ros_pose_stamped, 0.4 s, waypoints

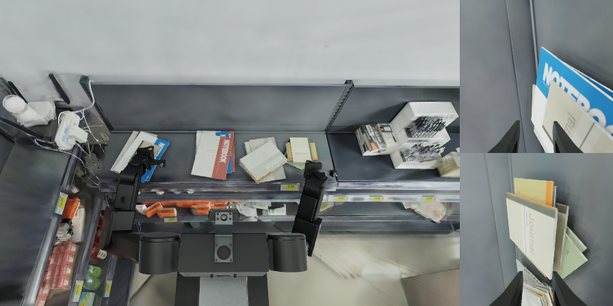R 454 -409 87, 83 1 -56, -56 0 -83, 26. L 521 349 98, 86 -18 -49, -47 12 -87, 29. Camera -149 4 1238, 50 -3 -87, -1 -100 3
right_pose: {position: {x: 0.4540, y: -0.4089, z: 0.0871}, orientation: {x: -0.627, y: 0.623, z: -0.330, w: 0.332}}
right_gripper: {position: 0.0258}
left_pose: {position: {x: 0.5210, y: 0.3494, z: 0.0983}, orientation: {x: -0.538, y: 0.674, z: -0.390, w: 0.323}}
left_gripper: {position: 0.0290}

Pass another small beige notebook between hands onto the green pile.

right_pose: {position: {x: 0.4540, y: -0.4089, z: 0.0872}, orientation: {x: -0.627, y: 0.623, z: -0.329, w: 0.333}}
right_gripper: {position: 0.0262}
left_pose: {position: {x: 0.5337, y: 0.3975, z: 0.0741}, orientation: {x: -0.567, y: 0.679, z: -0.356, w: 0.300}}
left_gripper: {position: 0.0303}
